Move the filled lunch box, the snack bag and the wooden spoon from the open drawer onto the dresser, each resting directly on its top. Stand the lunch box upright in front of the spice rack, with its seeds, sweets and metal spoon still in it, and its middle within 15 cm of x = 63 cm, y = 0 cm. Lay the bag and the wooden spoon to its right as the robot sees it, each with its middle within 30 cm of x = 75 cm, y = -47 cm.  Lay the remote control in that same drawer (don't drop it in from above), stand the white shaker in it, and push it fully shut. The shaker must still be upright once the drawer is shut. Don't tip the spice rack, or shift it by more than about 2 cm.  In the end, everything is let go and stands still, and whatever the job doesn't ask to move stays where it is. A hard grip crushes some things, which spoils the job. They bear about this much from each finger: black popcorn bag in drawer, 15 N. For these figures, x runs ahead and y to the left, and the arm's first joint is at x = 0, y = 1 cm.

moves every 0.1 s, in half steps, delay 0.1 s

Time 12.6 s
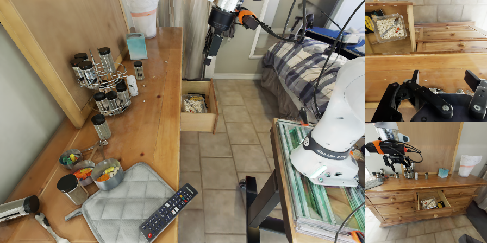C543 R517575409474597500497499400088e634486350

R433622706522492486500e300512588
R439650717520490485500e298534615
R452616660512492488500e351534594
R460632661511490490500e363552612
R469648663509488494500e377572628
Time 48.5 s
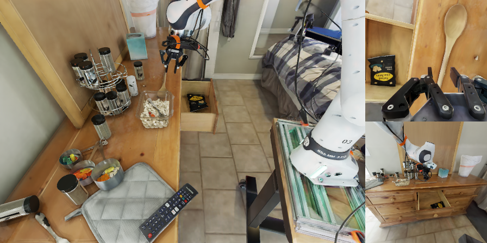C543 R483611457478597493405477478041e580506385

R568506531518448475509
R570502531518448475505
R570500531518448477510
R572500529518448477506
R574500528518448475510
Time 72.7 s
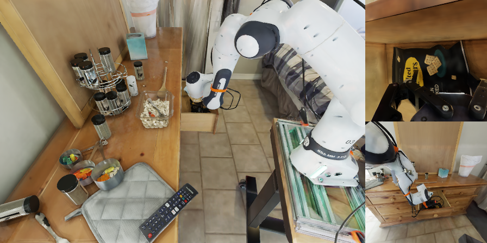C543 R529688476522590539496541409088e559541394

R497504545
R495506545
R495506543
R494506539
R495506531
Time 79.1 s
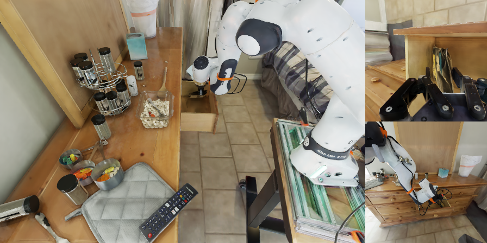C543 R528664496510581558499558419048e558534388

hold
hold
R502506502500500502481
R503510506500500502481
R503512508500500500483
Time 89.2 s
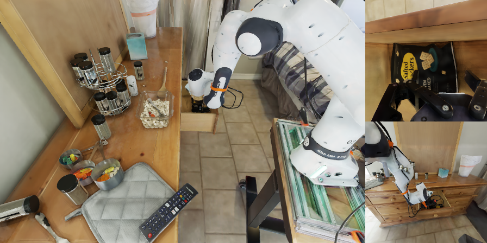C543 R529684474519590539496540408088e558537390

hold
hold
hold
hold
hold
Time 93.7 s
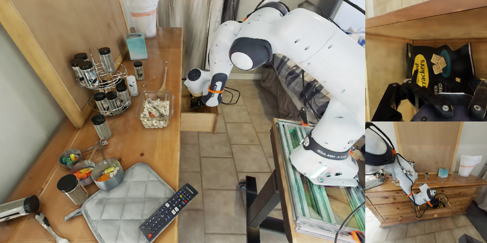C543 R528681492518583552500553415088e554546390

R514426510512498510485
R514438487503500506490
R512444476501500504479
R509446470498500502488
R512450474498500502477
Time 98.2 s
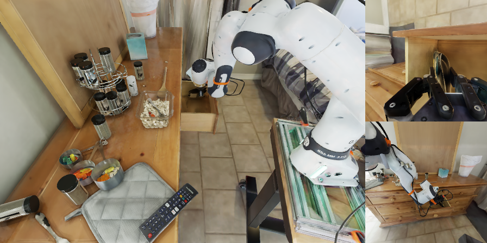C543 R529667500514579559500560420032e555540388

R493508495497502505500
R495506497
R495504497
hold
hold
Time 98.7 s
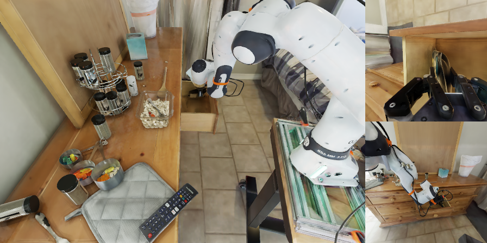C543 R528668500513580558497559419032e556541389

hold
hold
hold
hold
R502498500498498498485
R502498500498500498485
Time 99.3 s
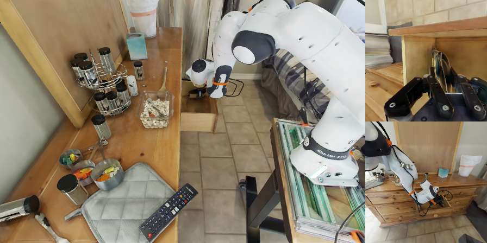C543 R528668500513581558497559419031e556541389

R502498500498500498487
hold
hold
R502496498
R502496498
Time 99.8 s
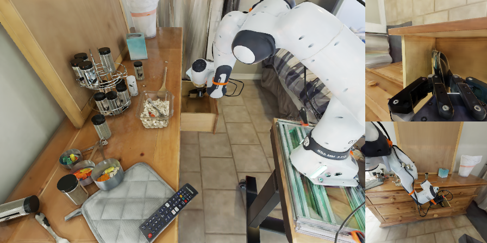C543 R528669500512581558498558419017e556541390

R502496498
R504498497
R504498497
hold
hold
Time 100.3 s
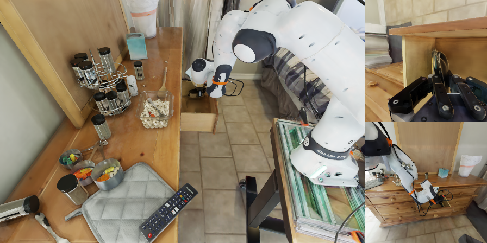C543 R528668500513581557498558418017e556540390

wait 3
R501482494
R500462488
R501436480
R501416471
R505396467
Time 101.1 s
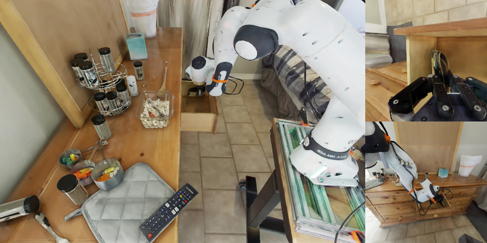C543 R527664499513581557498558418017e558536389

R510384464
R515396467
R517414471
R517448479
R516472485
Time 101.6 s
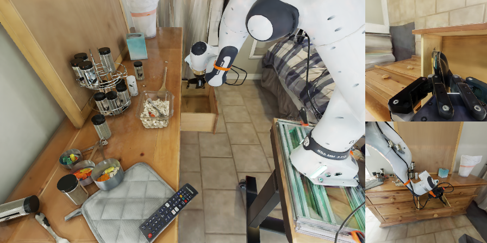C543 R526647496512582557497557418017e562523384

R515488491
R512496496
R508496499
R506494501
R504494501
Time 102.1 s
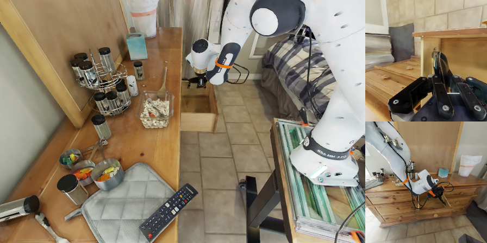C543 R528645494513582556498557418017e563520382

R502494502
hold
hold
hold
hold
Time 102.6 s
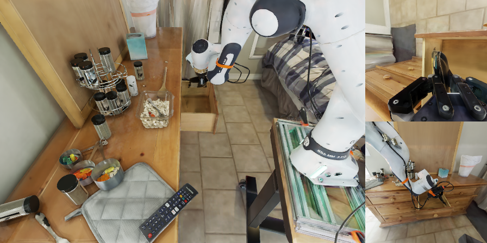C543 R528644494514581557499558418017e563520381

hold
R498482500
R498462500
R498420502505498503500
R500384500509496503500
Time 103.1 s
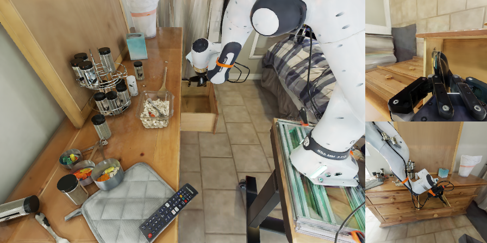C543 R528642495513581558498559419017e564519380

R500356498517494503500
R501342494525494504500
R499344494533492505500
R493352497540488508500
R473370519540488510500
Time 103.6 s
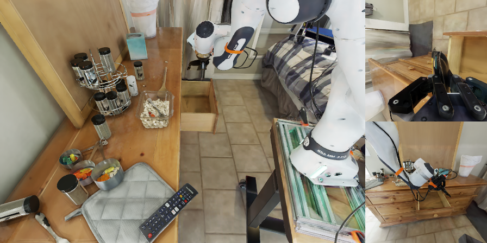C543 R527615497509570571500571429017e567510370

R455384544540488508500
R437422569533492503500
R423454584524492500500
R412478594520494497500
R426492577514494498500
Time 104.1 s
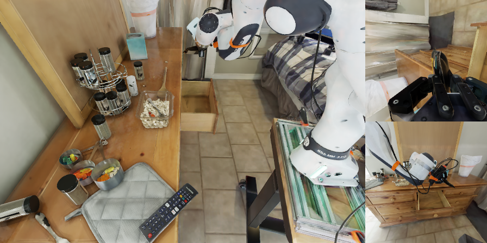C543 R522597503502557582499582443017e563511361

R426502581508498499500
R423508584
R414510589
R427508575
R428510577
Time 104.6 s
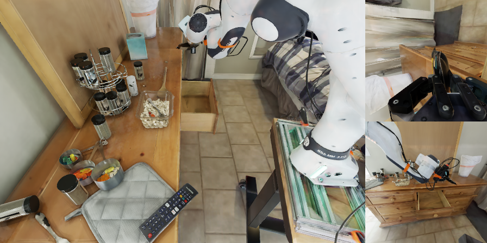C543 R512597514500554584498584446017e560517371

R424514580
R415516587
R429518573
R427522575
R426526577
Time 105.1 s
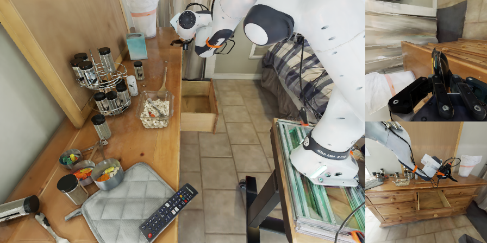C543 R502596525501553585498585447017e560524382

R417526585
R431526570
R429530573
R425534575
R421534576
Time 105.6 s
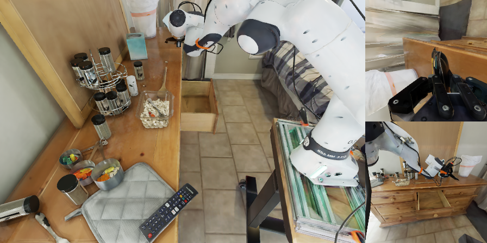C543 R492596536501553585499585447017e561536393

R432534564
R442544556500494500500
R456552538500494502500
R467550524498494502500
R475542510496494503500e533618541
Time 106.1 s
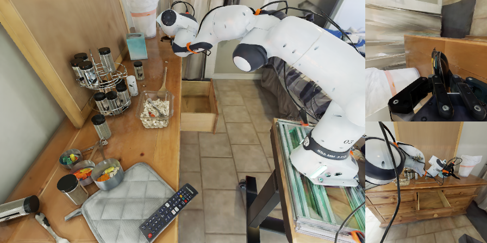C543 R484598546503551586500586449017e564556405

R484534501496494503500
R488528498494496501500
R493526495494496501500
R495528495492498499500
R493522495494496501500
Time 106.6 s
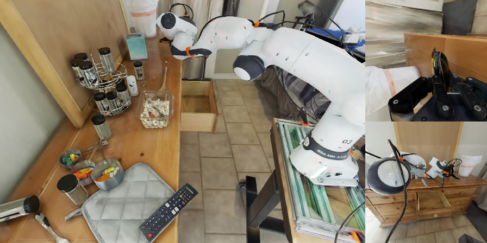C543 R483601547502551586500586449017e567566409

R487506494
R483490495
R485480494
R489482496
R495490497
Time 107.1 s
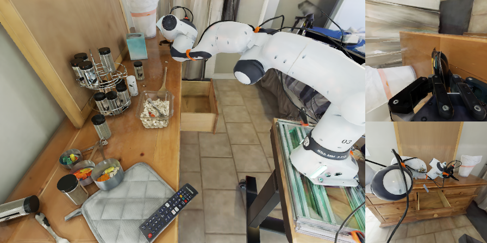C543 R482604547500553585500585447017e568571410

hold
R504502501
R504502501
R504502501
hold
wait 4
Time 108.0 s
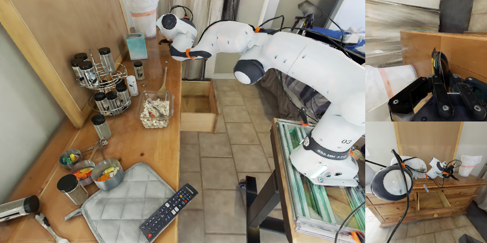C543 R482603547499553585500585447017e568571410

hold
hold
R498496500
R498496500
R499512494500502500540
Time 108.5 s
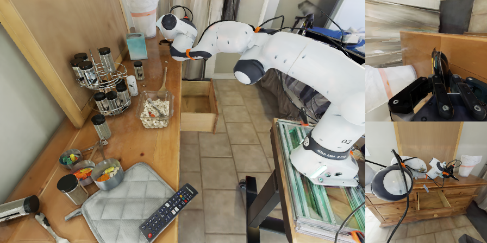C543 R482603547500553585500585447017e568571410

R500530490500502500540
R501548484500502498540
R503556481500504500540e467450471
R502546486502502502539e469446471
R504536487503502506529e462420464
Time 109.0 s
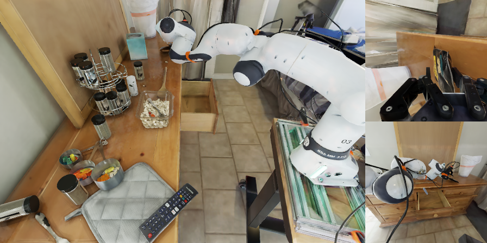C543 R481609544502555584504584445051e567573409

R515524493506504509520e457394461
R527508506506508511511e460382466
R545506513506512511500e462364468
R567512523504518512500e469350475
R584522531504520510500e477340484
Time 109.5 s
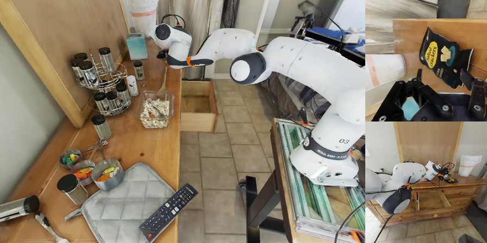C543 R471612536495554584509584446076e563579403

R600532540501524508500e487336496
R610546542499524506500e497332507
R618562541496526503500e507332517
R621570543496524499500e519340529
R623578544493524497500e529350540
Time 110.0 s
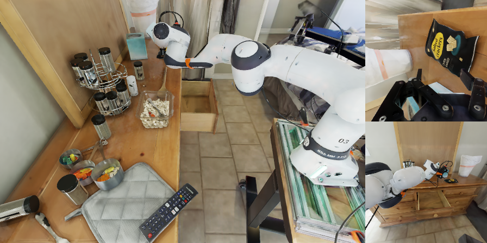C543 R467606534492550586504586450076e556576396

R621584543491522495500e536366547
R620594541491522493500e541382550
R618602537488520492500e543402552
R612612530486518490500e541420550
R606616525486516488500e540436544
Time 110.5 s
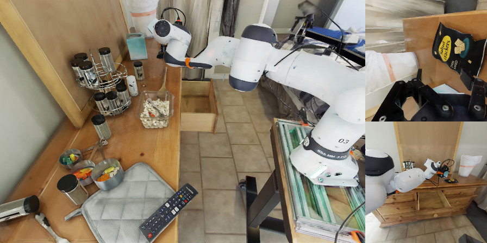C543 R469602537493548587500588452076e555567396

R603614523488516488500e538440542
R592600519492512489500e535436539
R574566516497510492500e535430539
R548530510501506496500e535422539
R532502507e535414539
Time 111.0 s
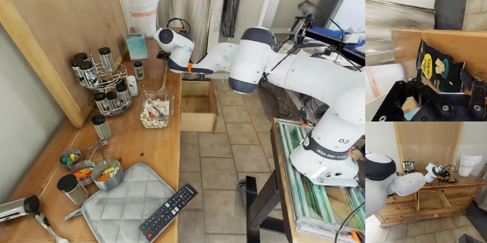C543 R479617538500555584501584445076e555569396

R526492508e535410539
R526490508e535410539
R526492508e535412539
R526494508e535412539
R528500508e535414541
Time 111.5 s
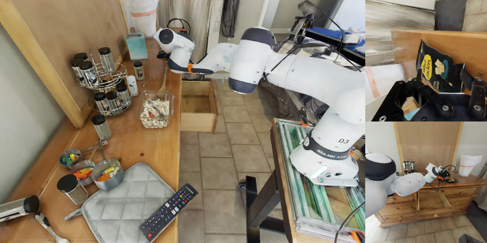C543 R479617538500554584501584446076e555569396

R530506507e535416541
R532510507e535416541
R532512507e535416541
R529512505e535416541
R529512505e535416541
